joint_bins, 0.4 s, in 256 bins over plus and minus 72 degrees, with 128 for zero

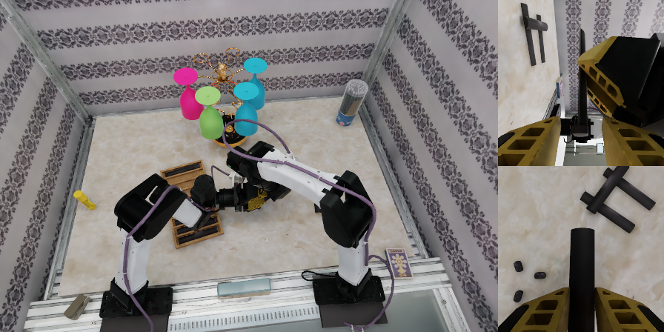R joints 44 111 90 -78 29 104, 293 -133 127, 25 -44 -86, -85 -52 2, 19. L joints -36 121 43 78 53 -91, 262 -73 123, -2 -100 -2, 2 -2 100, 34. Camera -127 -14 933, 53 -2 -85, -5 -100 0

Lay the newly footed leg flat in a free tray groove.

125 124 123 133 124 122 0 132 126 123 129 130 129 95
